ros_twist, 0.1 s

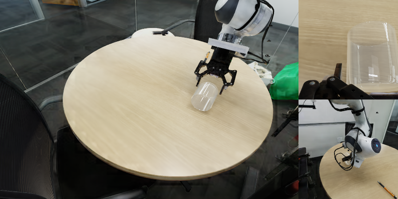R 515 -22 55, -3 70 -72, 100 3 -1, 88. Camera 445 538 512, 37 -61 -70, -85 -53 1

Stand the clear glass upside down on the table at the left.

twist: {linear: {x: -0.001, y: 0.000, z: -0.006}, angular: {x: 0.00, y: 0.00, z: 0.00}}
gripper: {position: 0.088}
